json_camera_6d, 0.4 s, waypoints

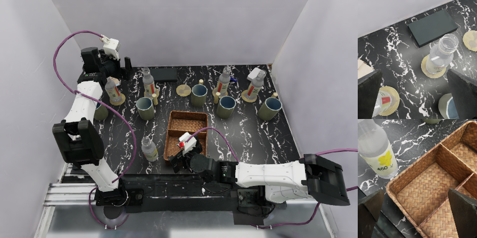R -4 130 746, -64 -45 63, 74 -59 32, 90. L -254 -239 840, 37 -55 75, 92 33 -21, 90. Camera 853, -1 -50 -86
{"right": {"position": [-0.004, 0.130, 0.746], "rotation": [-0.228, -0.670, -0.707, 0.736, -0.594, 0.325], "gripper": 0.090}, "left": {"position": [-0.254, -0.239, 0.840], "rotation": [0.125, -0.766, -0.630, 0.922, 0.325, -0.212], "gripper": 0.090}}

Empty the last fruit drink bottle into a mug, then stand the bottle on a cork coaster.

{"right": {"position": [-0.042, 0.143, 0.732], "rotation": [-0.225, -0.626, -0.747, 0.604, -0.691, 0.397], "gripper": 0.091}, "left": {"position": [-0.254, -0.239, 0.840], "rotation": [0.125, -0.766, -0.630, 0.922, 0.325, -0.212], "gripper": 0.090}}
